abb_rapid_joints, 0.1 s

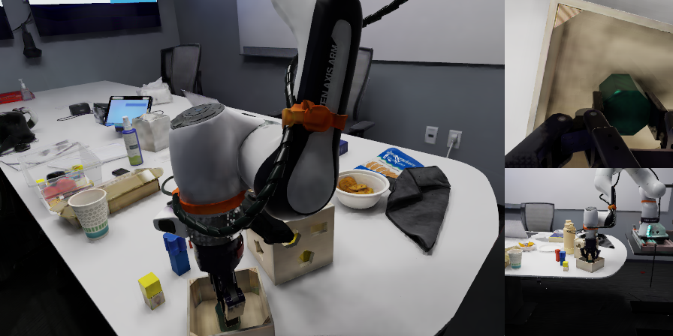R joints 17 45 18 -121 -41 161 -3, 416 341 37, 0 0 -100, -94 34 0, 37. Camera 78 555 481, 68 -60 -42, -69 -72 -8
MoveAbsJ [16.5,45.0,17.9,-120.6,-40.8,160.6,-2.6], vmax, fine, tool0;
g_MoveTo 37.5;

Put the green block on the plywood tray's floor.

MoveAbsJ [16.5,45.0,17.9,-120.5,-40.8,160.6,-2.6], vmax, fine, tool0;
g_MoveTo 0.0;
